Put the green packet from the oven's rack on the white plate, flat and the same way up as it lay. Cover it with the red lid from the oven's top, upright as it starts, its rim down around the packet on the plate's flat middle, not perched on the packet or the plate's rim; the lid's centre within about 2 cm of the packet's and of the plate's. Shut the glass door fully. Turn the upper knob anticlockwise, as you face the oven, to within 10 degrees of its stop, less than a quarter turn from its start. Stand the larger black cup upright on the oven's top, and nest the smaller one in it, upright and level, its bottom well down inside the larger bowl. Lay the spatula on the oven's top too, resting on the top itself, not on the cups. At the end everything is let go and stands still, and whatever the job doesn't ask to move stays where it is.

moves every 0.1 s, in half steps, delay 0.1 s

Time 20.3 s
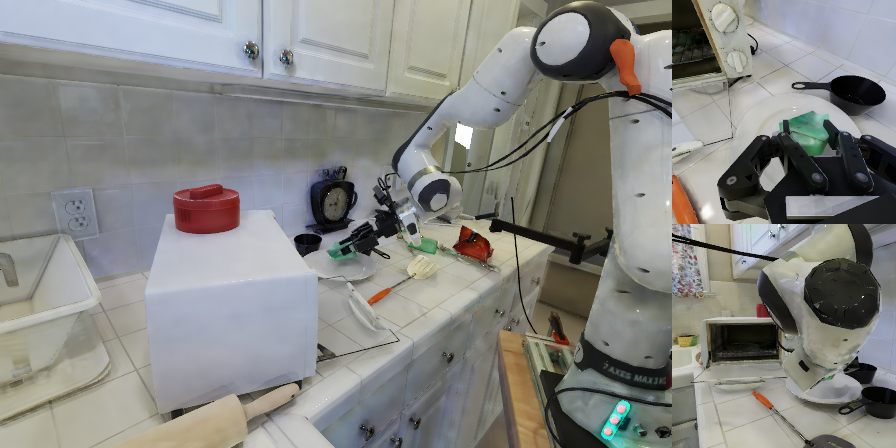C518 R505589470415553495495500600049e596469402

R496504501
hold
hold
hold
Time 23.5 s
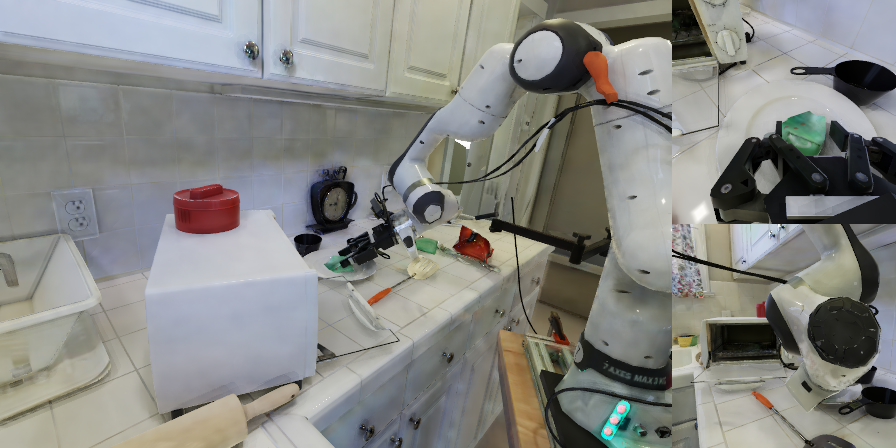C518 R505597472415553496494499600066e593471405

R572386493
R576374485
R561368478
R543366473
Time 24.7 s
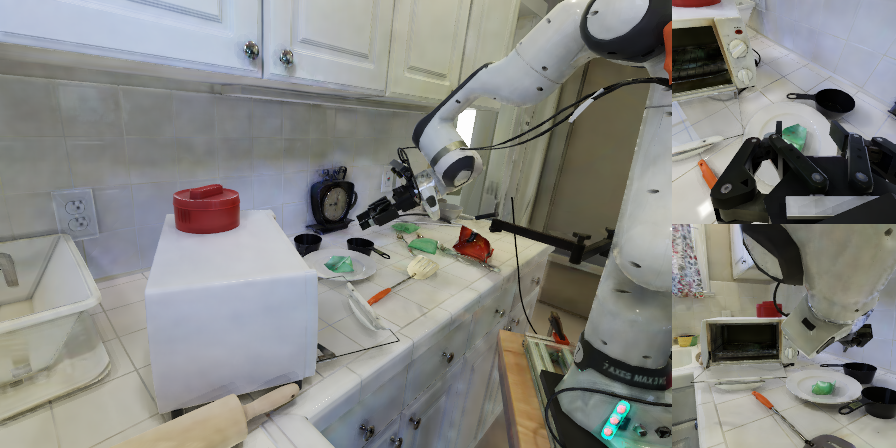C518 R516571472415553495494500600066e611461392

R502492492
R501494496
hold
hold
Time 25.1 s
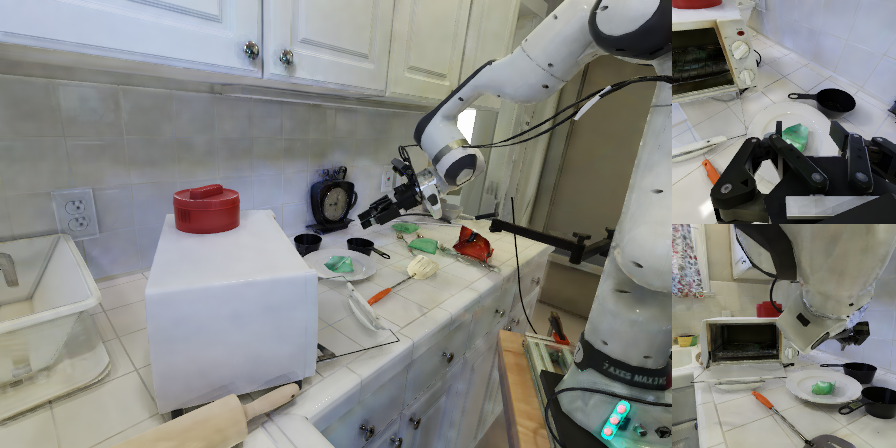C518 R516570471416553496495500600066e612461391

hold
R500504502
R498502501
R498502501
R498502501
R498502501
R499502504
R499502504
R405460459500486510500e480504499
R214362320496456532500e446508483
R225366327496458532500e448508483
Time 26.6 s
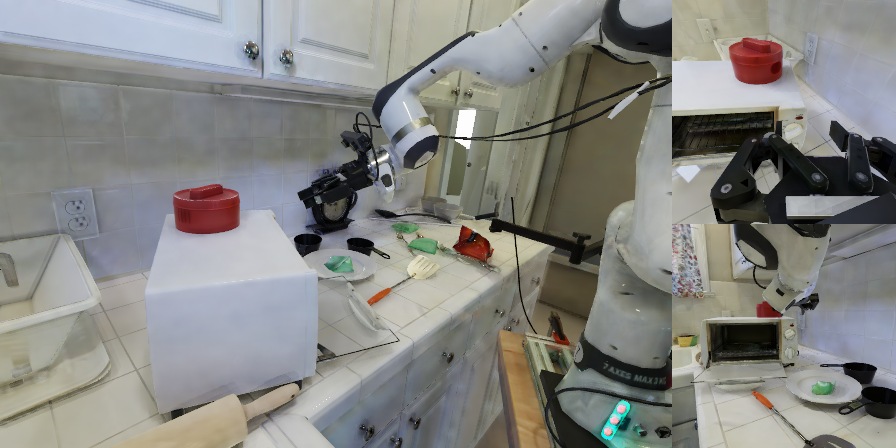C518 R470544432412536470467498594066e606461386

R363410344487474521500e456512494
R408440404490484516500e465510502
R434460441491490512500
R461484482492498506500
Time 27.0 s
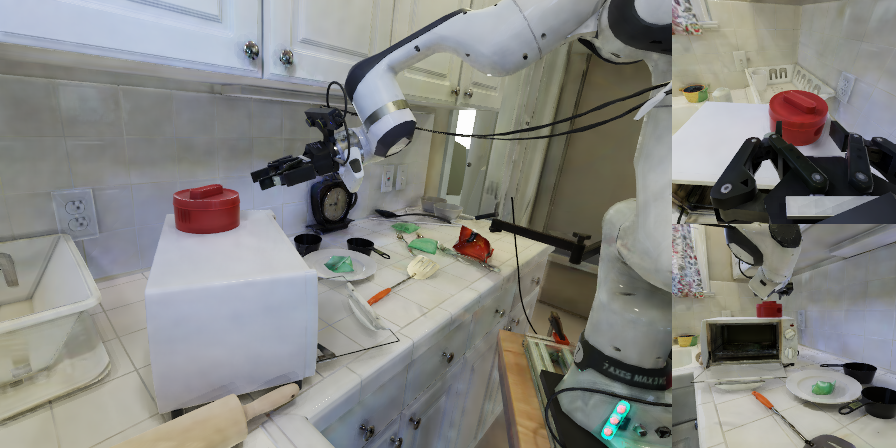C518 R456533412414529458456498590066e603461384

R479496509493502504500
R484498517493504504500
R485498513495502505500
R486498507
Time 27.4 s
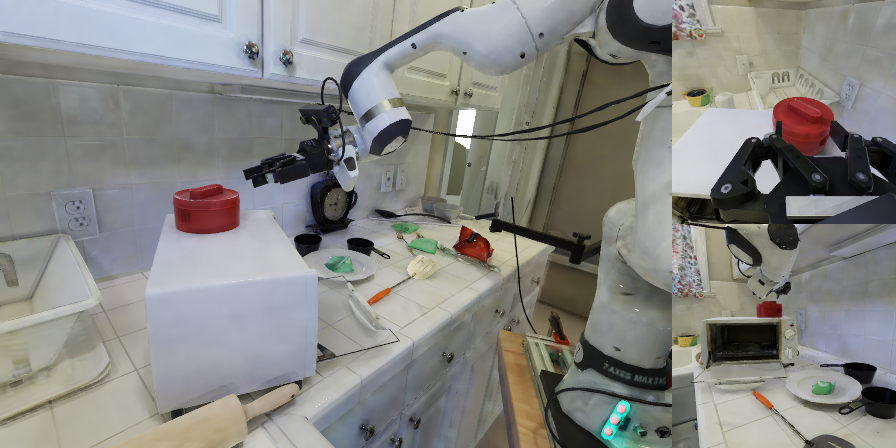C518 R454533413413528459457500590066e601462384

R489498502
R492498500
R497498497
hold
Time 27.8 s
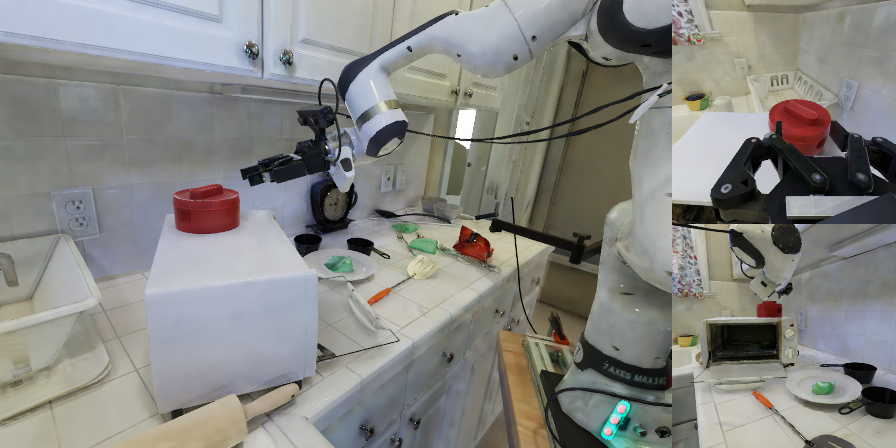C518 R453533413413526458457500590066e600462385

hold
R504500499
R504500501
R504500501
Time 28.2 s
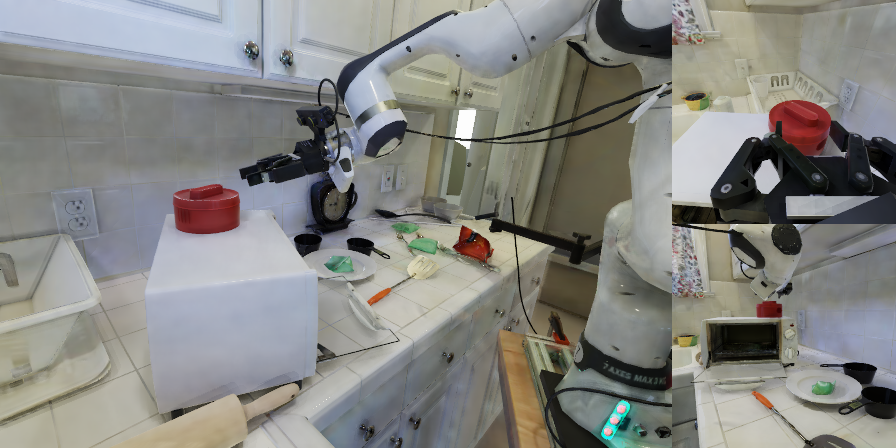C518 R453532413413526458456500590066e600463385

R504500499
hold
R504500499
hold
R480506489498502500512
R458512478498502500512
R432518467500502498510
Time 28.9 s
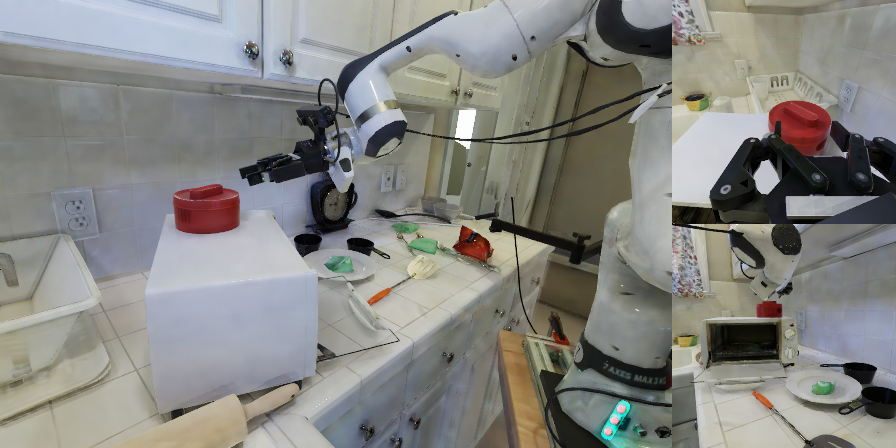C518 R452532412413525458456500590077e598463385

R410526464
R420526475
R421524479
R426524484
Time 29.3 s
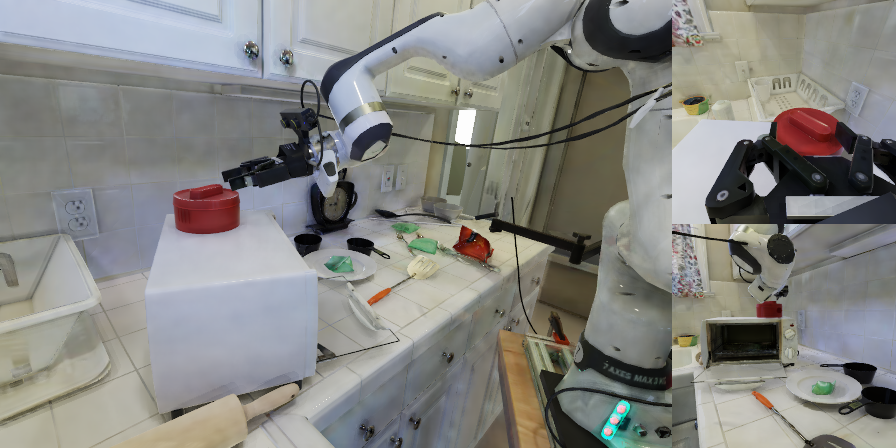C518 R443535406413525457456501590079e593465386

R442516492
R457514498
R473514502
R481510504
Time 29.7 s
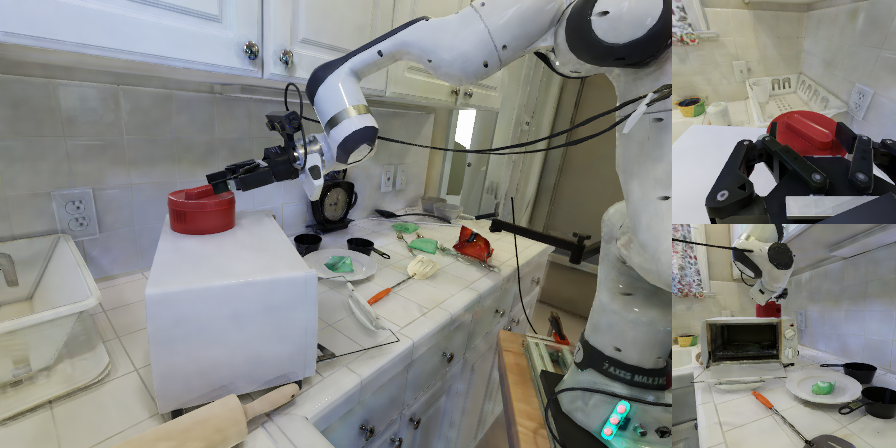C518 R437536405413525457456500590079e589467386

R485506503
R485504503
R487504501
R490504500
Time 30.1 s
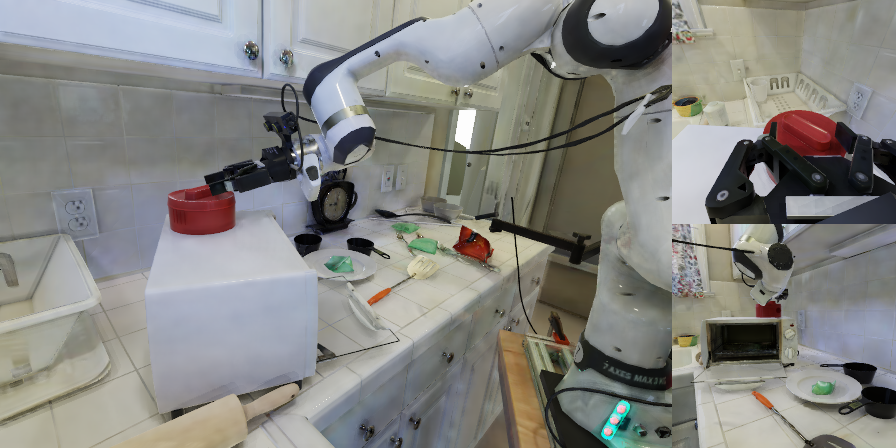C518 R436536405413526458457499590079e588468386

R494504501498502500460
R498502501498500500460
R501502502498500500460
R503500503500500500460
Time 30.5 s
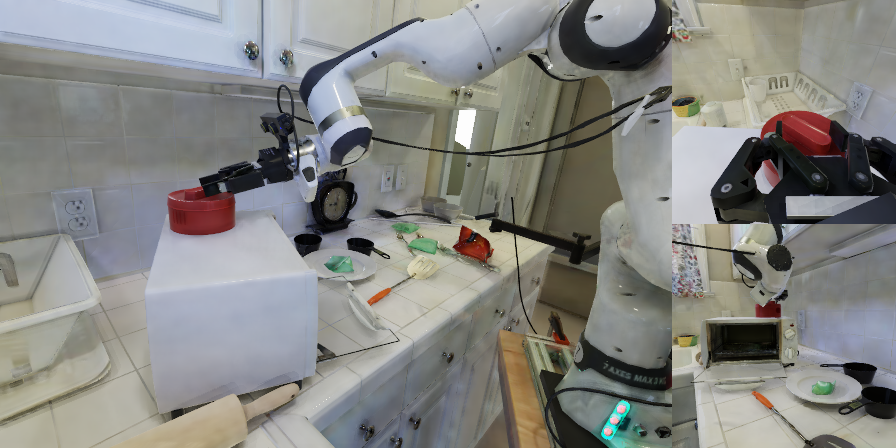C518 R435537405413526459457500590056e587468386

R504498501500500500460
R504498499500500500460
R504498499500500500462
R504498499500500500471
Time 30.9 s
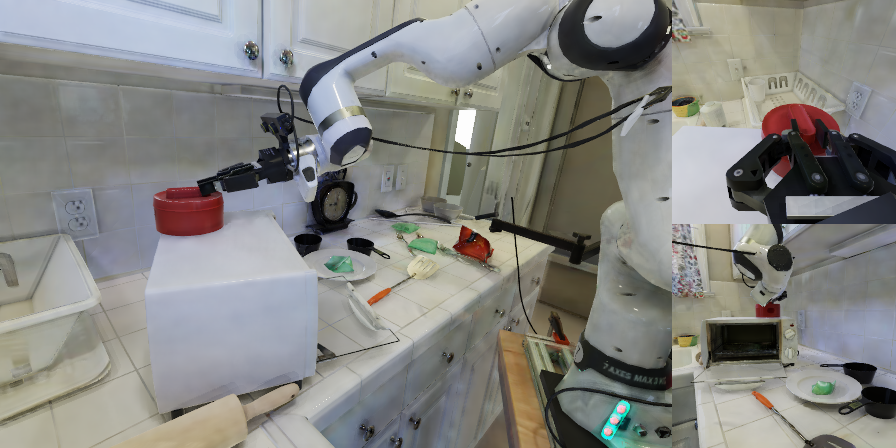C518 R435537405413526459458500591025e587468386

R502498499500500500475
R503498497500500500475
R503498497500500500475
R503498497
R503498497
R504498499
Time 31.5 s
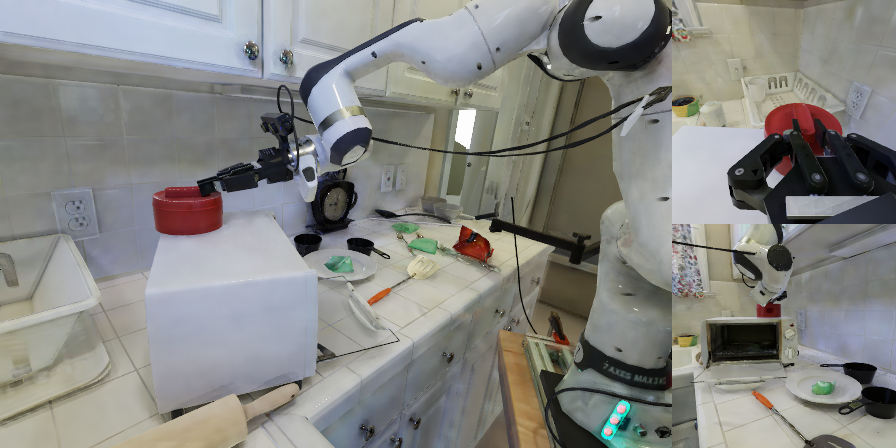C518 R435537405413526459457500591025e587468386

R504498501
R512482503
R518466504
R545466509
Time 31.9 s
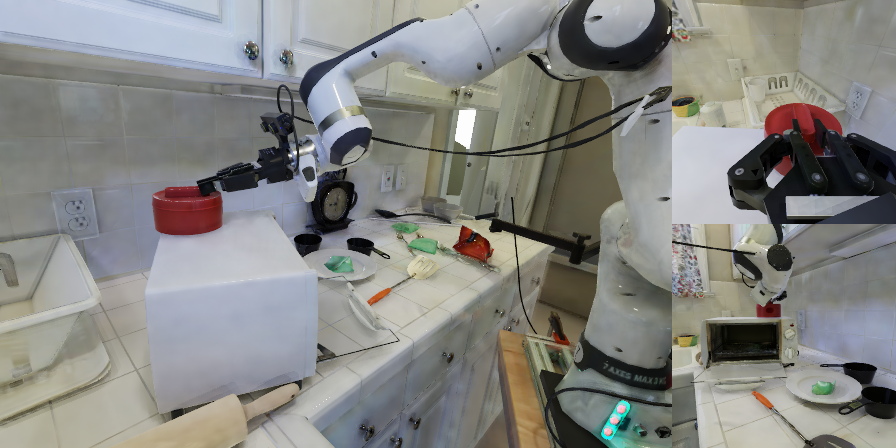C518 R435536405412526459458500591025e588468386

R575470512
R600480514
R591486507
R599488507500494498490
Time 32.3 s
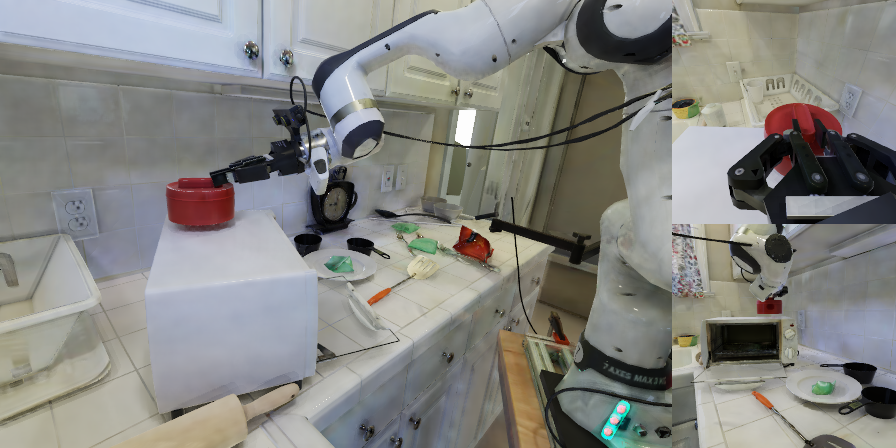C518 R443532409411526462460500592025e594465385

R603488506500492500490
R611488508500492500490
R594490504500494500490
R596488503502494500490
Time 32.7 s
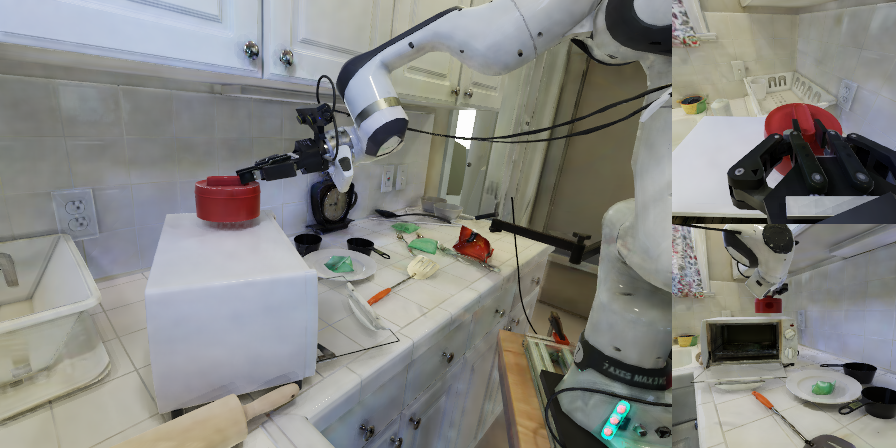C518 R455531412412526461460501592025e603461383

R600488502502494500490
R608488503504492501490
R592488504504494501490
R594486504502494500490
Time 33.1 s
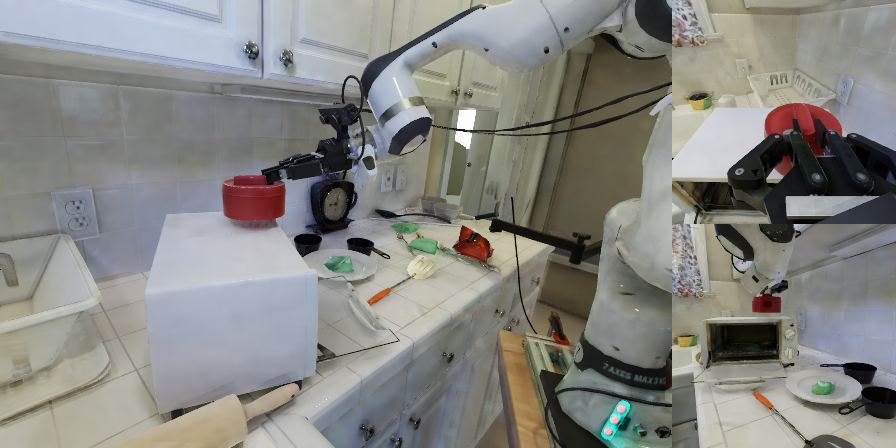C518 R467531414412526461460501592025e612459381

R598486503502494500490
R602486504502494500490
R590486503501494502490
R582484501501494502490
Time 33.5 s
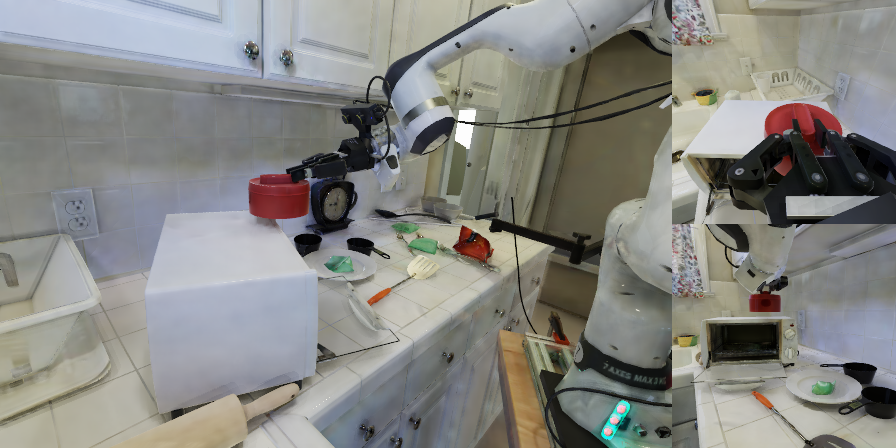C518 R479530417412526461460501592025e620458378

R572486499502494500490
R564488497502494500490
R558490498
R550490498
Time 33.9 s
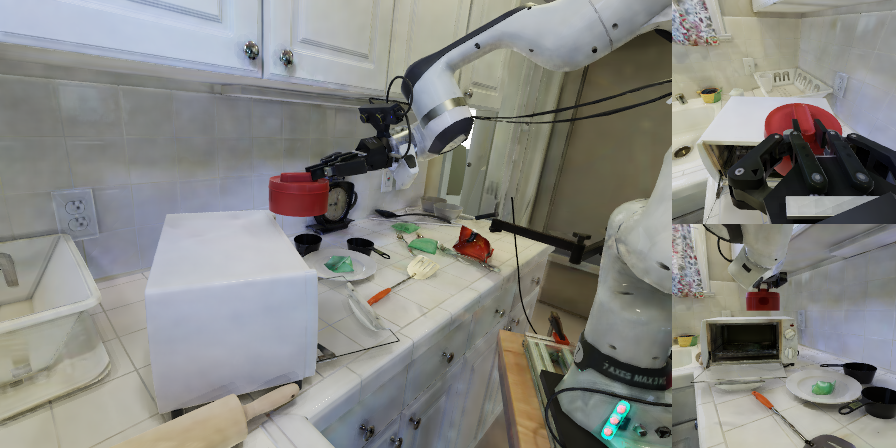C518 R487529418412525461459500591025e626458376

R544490498
R538490497
R536490496
R534490496
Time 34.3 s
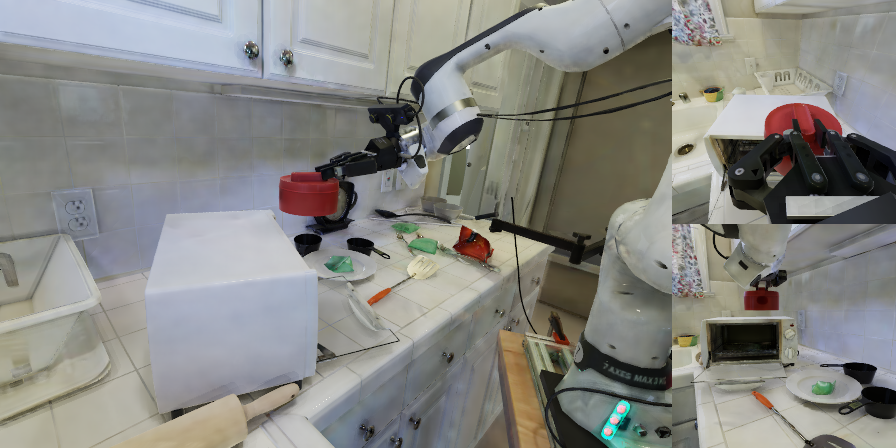C518 R491529419412525460459500591025e629458374

R533490498
R530490497
R523492497
R517492496
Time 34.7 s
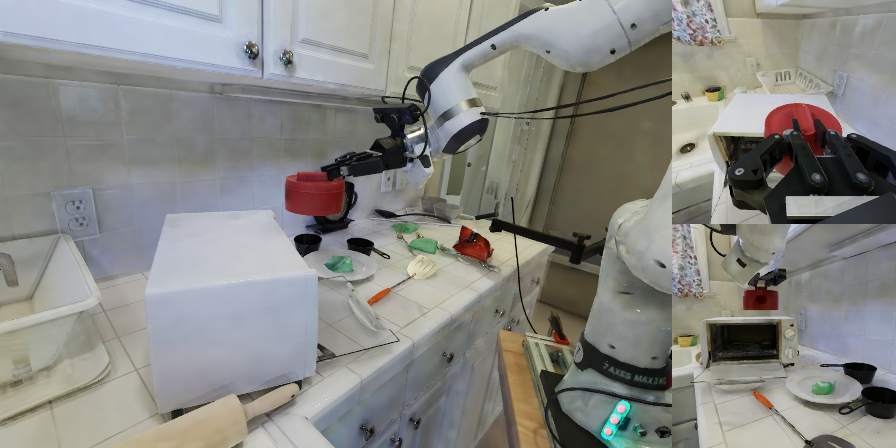C518 R493528419412525460459500591025e630458374

R515492495
R514492495
R514492495
R511492497
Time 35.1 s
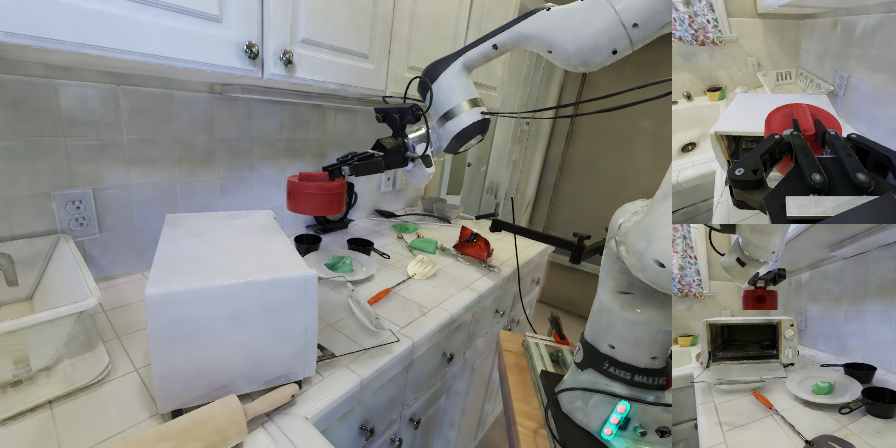C518 R494528419412525459458500591025e631458373

R509496498
R503498497
hold
R497502497
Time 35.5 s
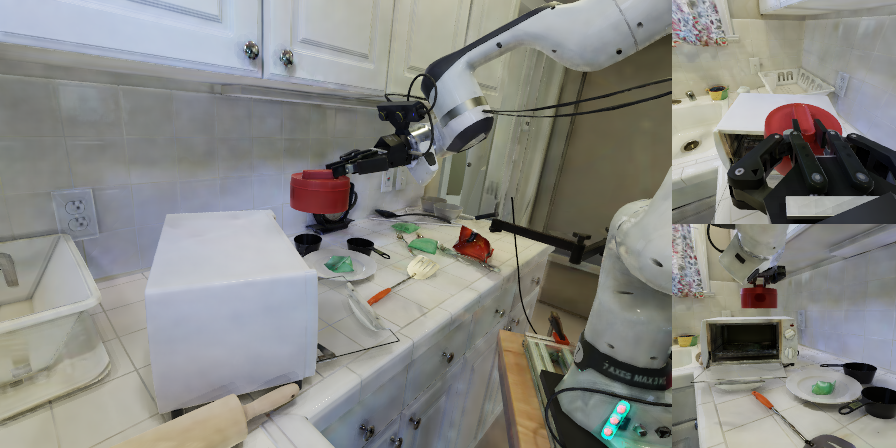C518 R496527419413525459457500590025e632458373

hold
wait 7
R498510516502502499490e488500505
R501536558503506497490e460498519
R505570614505510495490e423500545
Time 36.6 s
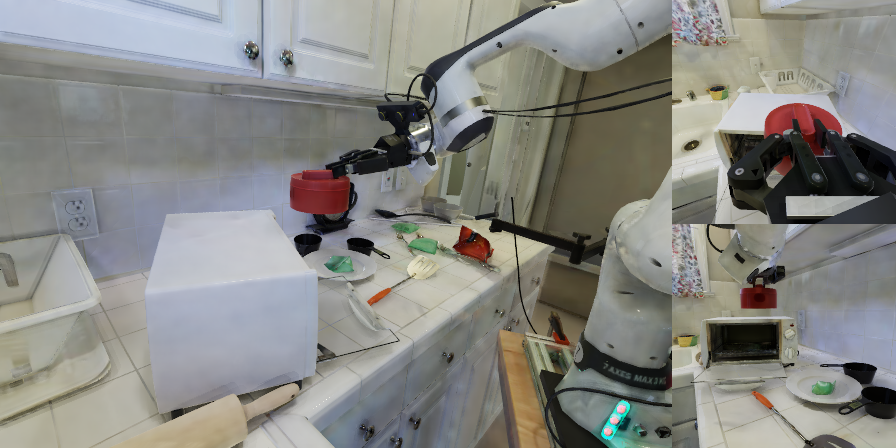C518 R496528420412526460458500591025e630458374

R515610670505512495490e387506584
R526638710505512497490e367518626
R540658728502512500490e369534662
R524622666501506502490e401534637
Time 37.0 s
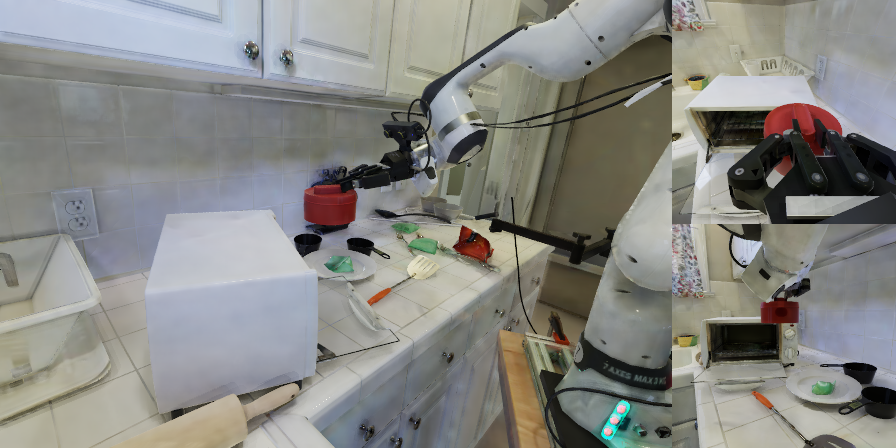C518 R503544445410529469468500595025e620459382

R531616652501504504490e423544640
R531596629501504506490e449548628
R525570603500502508490e468542606
R513542567500500508490e480532573
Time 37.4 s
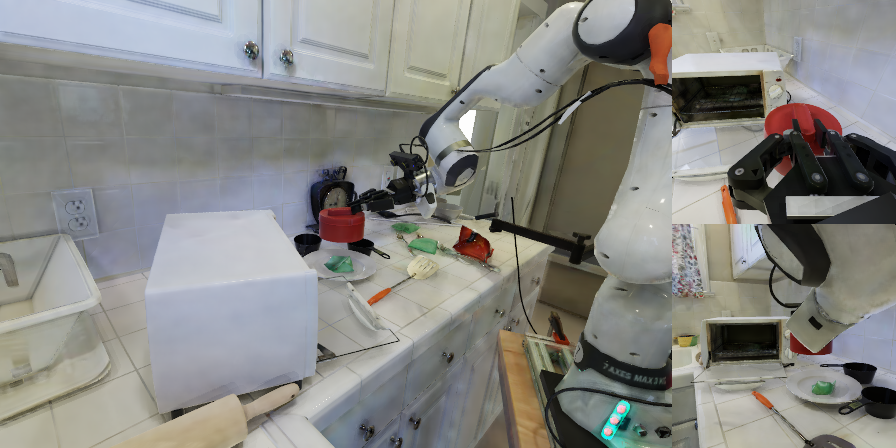C518 R511560466408528474473502596025e611463398

R496522534502496507490
R487506511505494503490
R483500502505494503490
R487498501506496501490
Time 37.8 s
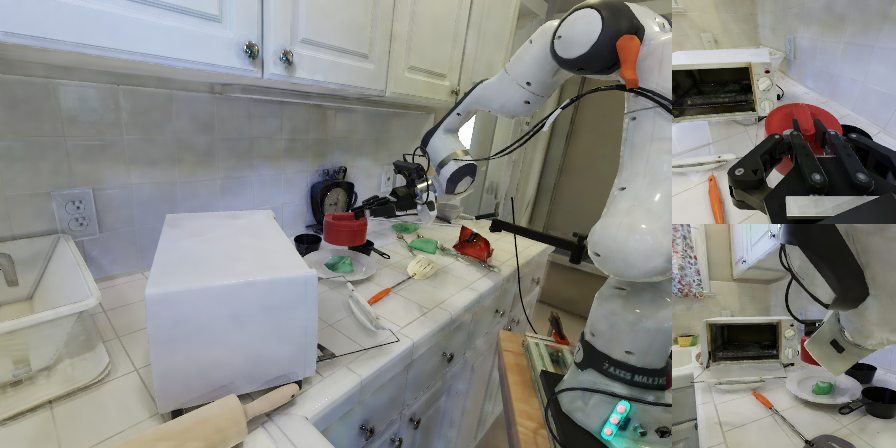C518 R511563470407526473473502596025e609466404

R493500502
R495504503
R497506503
R497506503
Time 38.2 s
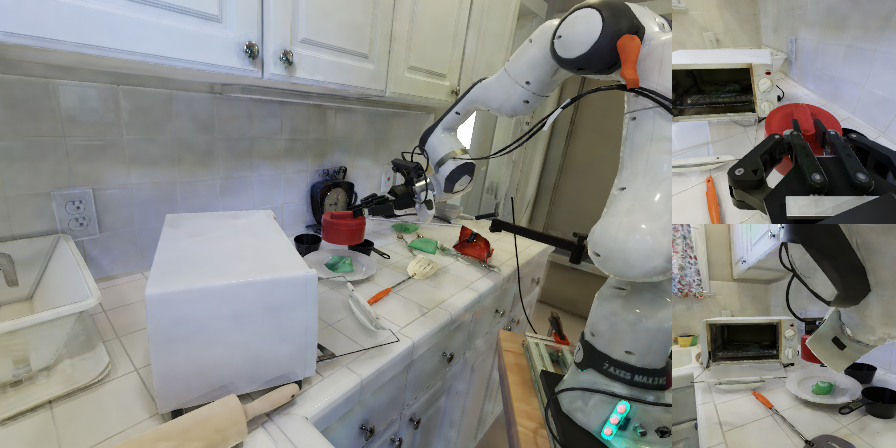C518 R511562470407526473472500596025e609466405

R498506501
hold
hold
hold
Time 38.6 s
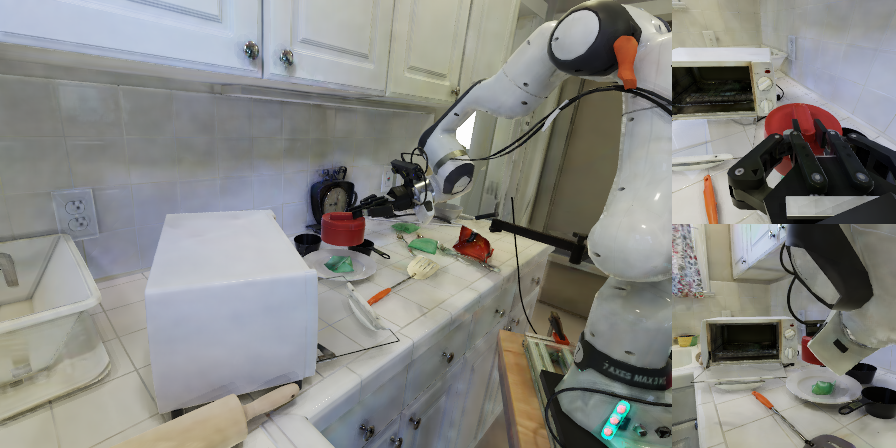C518 R511563470407526473472500596025e609466406

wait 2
R500512498
R500526498
R500550500
R500568500
R500576502
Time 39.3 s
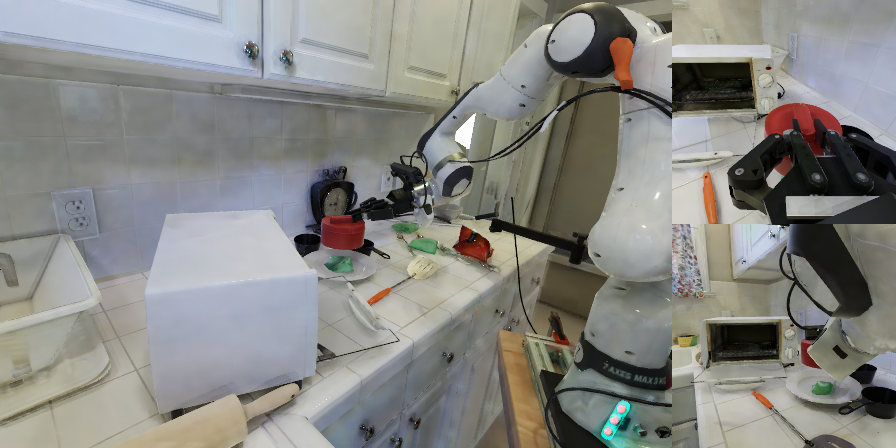C518 R511568470408527472471500596025e607468408

R499576506
R495568511
R495558513
R494554515
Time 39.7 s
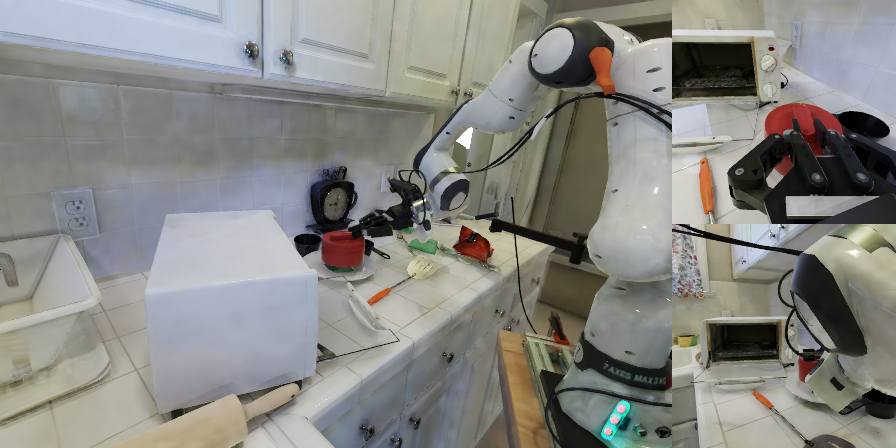C518 R511579469408527471469500595025e605472413

R495550513
R495534513
R495520513
R495508511
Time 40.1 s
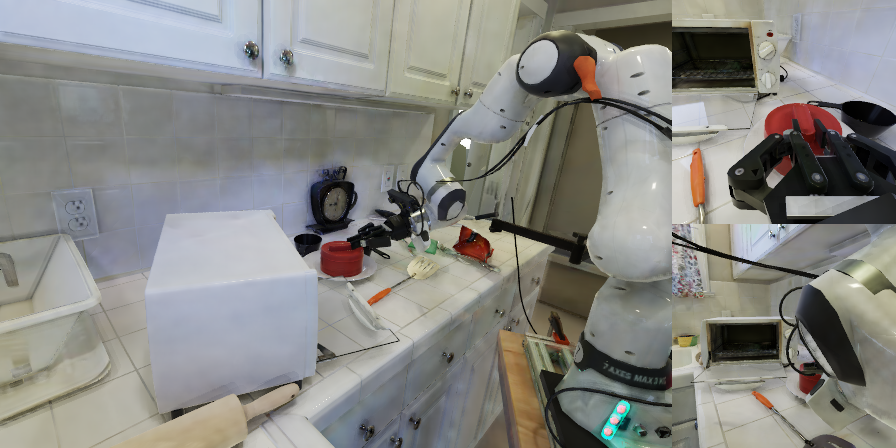C518 R511585469408527471470500595025e603474417

R498504508
R499502506
R499502506
R499502506500504502525
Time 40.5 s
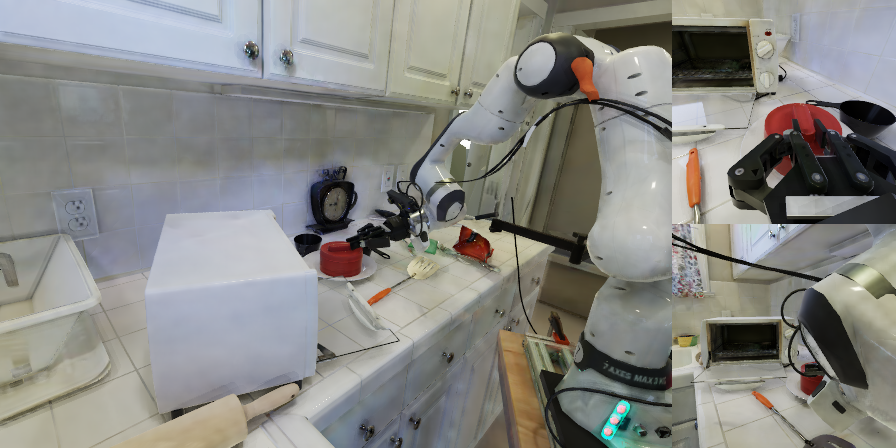C518 R510585470408527471470500595025e603475418

R499502504500502502525
R500502502500502500525
R502500500500500500517
R502500500500500500509
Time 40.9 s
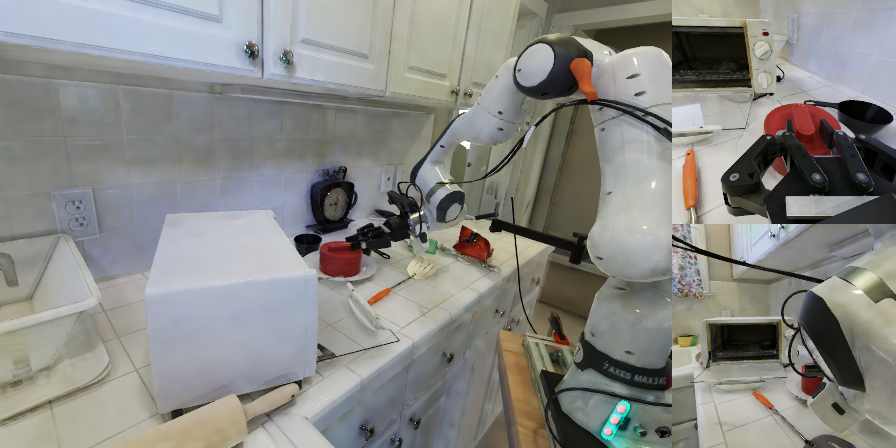C518 R510585470407526472471500596049e603475418

hold
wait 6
R521484505
R539470509
R570442519500500500460
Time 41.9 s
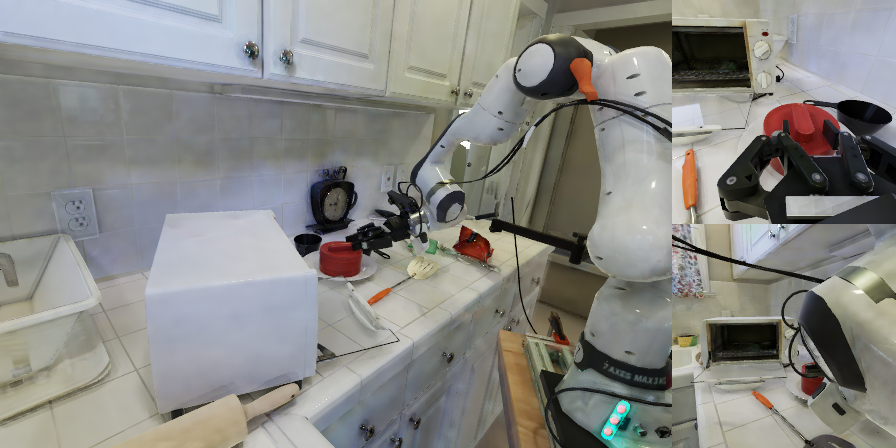C518 R511585472407526473472500596050e604475418

R592416520498498500460
R582384509498498500460
R563362497496498499462
R536348480497498497472
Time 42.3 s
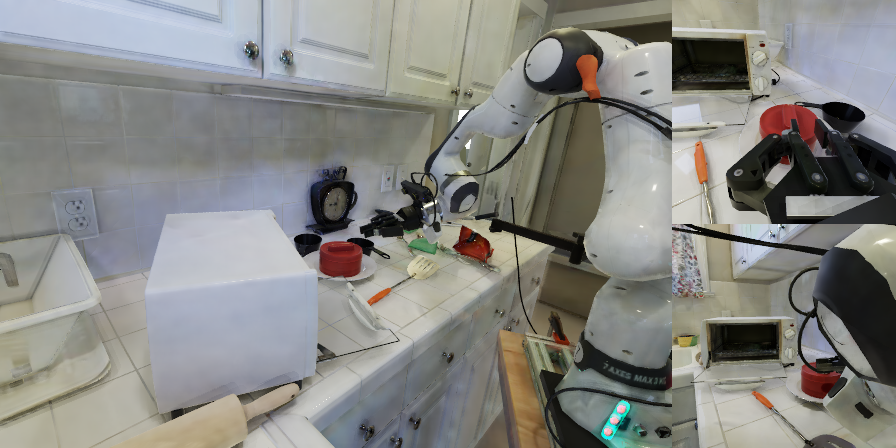C518 R522573478407525474473498596019e609471414

R518344469495498495481
R510388465495498495490
R510434465495498495500
R510476465495498497500
